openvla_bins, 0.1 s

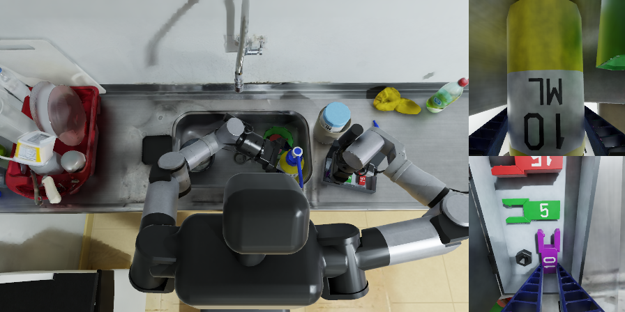R 350 67 1118, 0 33 94, -21 92 -32, 20. L 218 35 1158, 84 43 33, 33 -89 31, 88. Camera 1218, 0 -33 -94

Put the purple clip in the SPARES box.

128 128 128 128 128 128 75 128 128 128 128 128 128 118
